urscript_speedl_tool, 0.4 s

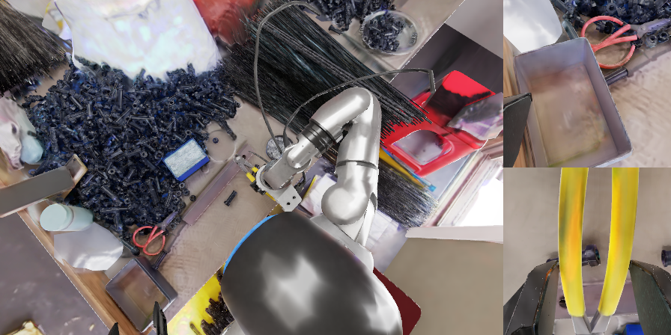R 29 620 133, -12 99 12, -71 0 -71, 39. L -229 531 -163, -36 58 73, 89 -2 45, 82. Camera 686, 0 96 27, 100 0 0

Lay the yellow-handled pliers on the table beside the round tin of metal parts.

speedl(in_tool([0.001, -0.028, 0.001, 0.05, -0.01, 0.30]), a=5) # right
rq_move(255) # right
speedl(in_tool([0.000, 0.000, 0.000, 0.00, 0.00, 0.00]), a=5) # left
rq_move(0) # left
